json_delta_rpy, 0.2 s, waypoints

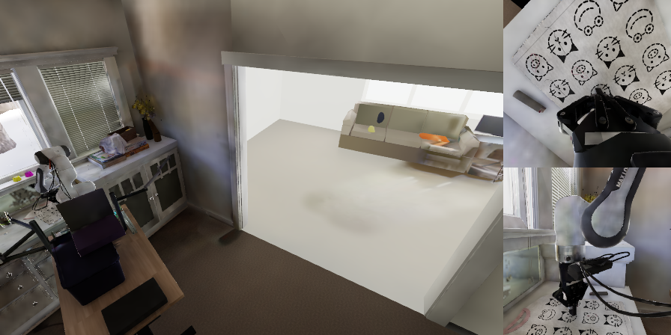R 466 156 25, -3 0 -100, 32 95 -1, 2. Camera -2008 -5 1477, 63 -58 -52, -68 -73 0

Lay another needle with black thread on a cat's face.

{"arm": {"position": {"x": 6.2, "y": 6.1, "z": -5.8}, "rotation": {"roll": -0.1, "pitch": -1.5, "yaw": -0.1}, "grip": 0.00}}
